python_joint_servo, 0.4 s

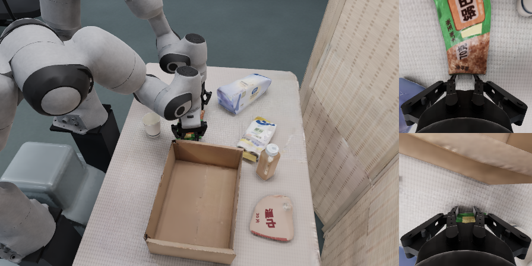R joints 28 35 16 -113 -17 145 86, 439 169 22, 0 -1 -100, -97 -25 0, 40. L joints 12 17 2 -146 -3 163 68, 438 363 21, 0 0 -100, -99 10 0, 40. Camera 562 -532 884, -8 65 -76, 99 12 0
right.servo_j([0.487, 0.611, 0.276, -1.974, -0.295, 2.538, 1.492])
right.gripper.move(0.040)
left.servo_j([0.209, 0.296, 0.037, -2.542, -0.052, 2.841, 1.180])
left.gripper.move(0.040)

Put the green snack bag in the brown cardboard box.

right.servo_j([0.462, 0.528, 0.317, -1.975, -0.253, 2.459, 1.460])
left.servo_j([0.173, 0.143, 0.057, -2.581, -0.023, 2.721, 1.132])
